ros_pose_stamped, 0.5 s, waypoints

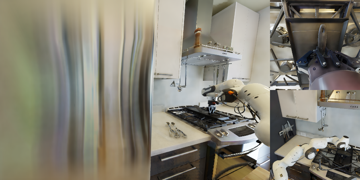R 572 -524 82, -1 1 -100, 5 100 1, 31. Camera -61 706 444, 94 -34 -9, -33 -94 2
pose: {position: {x: 0.5719, y: -0.5241, z: 0.0820}, orientation: {x: -0.027, y: -1.000, z: -0.003, w: 0.005}}
gripper: {position: 0.0313}

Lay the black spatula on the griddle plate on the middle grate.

pose: {position: {x: 0.5735, y: -0.5258, z: 0.0827}, orientation: {x: -0.027, y: -1.000, z: 0.000, w: 0.002}}
gripper: {position: 0.0052}
